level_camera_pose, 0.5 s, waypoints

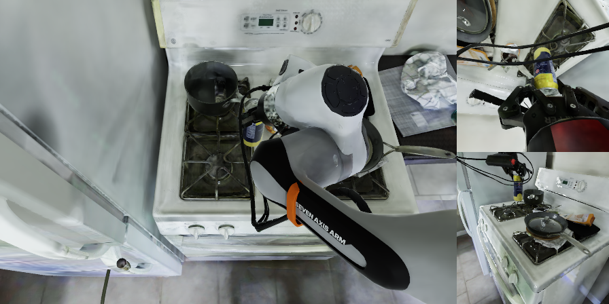R 63 596 402, -26 84 48, -87 0 -49, 58. Camera 833, 0 90 44, 100 0 0
R516649350474584548413500451058

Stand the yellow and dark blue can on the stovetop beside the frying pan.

R539663329473582551412500452018
